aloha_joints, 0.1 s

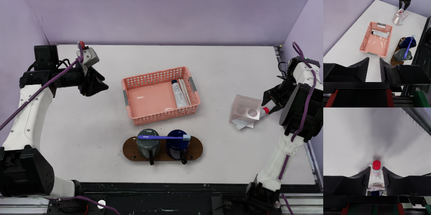R joints -24 127 103 -67 -1 41, 380 -437 43, 0 2 -100, -90 -44 -1, 42. L joints 5 82 77 -42 57 42, 351 203 265, 43 -80 -41, -88 -47 0, 33. Camera -167 0 952, 52 1 -86, 0 -100 -1
[0.079, 1.438, 1.345, -0.738, 0.990, 0.740, 0.39, -0.412, 2.220, 1.806, -1.167, -0.015, 0.711, 0.48]

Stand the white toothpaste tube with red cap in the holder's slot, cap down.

[0.079, 1.438, 1.345, -0.738, 0.990, 0.740, 0.39, -0.412, 2.249, 1.781, -1.135, -0.021, 0.712, 0.49]
